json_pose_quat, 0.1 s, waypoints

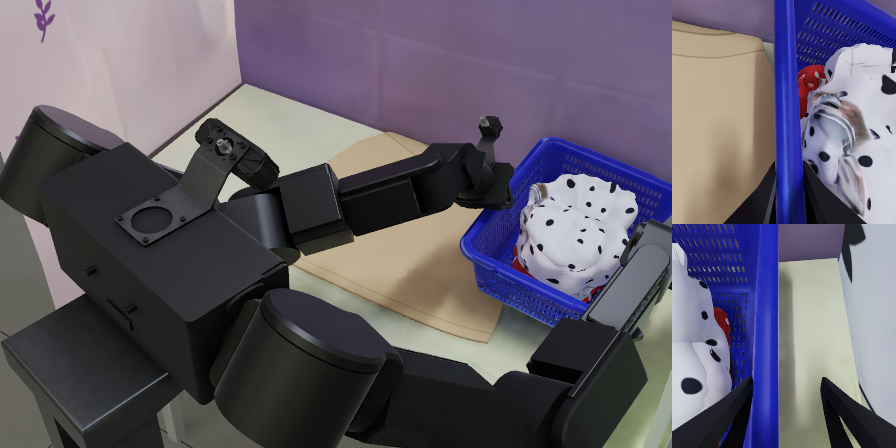R 801 -234 99, 63 17 -76, 20 -98 -4, 53. L 738 20 108, 66 -15 -73, 19 -91 37, 17. Base. Camera -206 -582 1027, 52 54 -66, 72 -69 0
{"right": {"position": [0.801, -0.234, 0.099], "rotation": [0.056, -0.933, -0.089, -0.343], "gripper": 0.053}, "left": {"position": [0.738, 0.020, 0.108], "rotation": [0.142, 0.918, 0.157, 0.336], "gripper": 0.017}, "base": [0.000, 0.000, 0.000]}

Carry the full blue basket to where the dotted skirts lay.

{"right": {"position": [0.786, -0.220, 0.138], "rotation": [0.057, -0.933, -0.091, -0.343], "gripper": 0.054}, "left": {"position": [0.737, 0.021, 0.102], "rotation": [0.135, 0.922, 0.162, 0.325], "gripper": 0.000}}
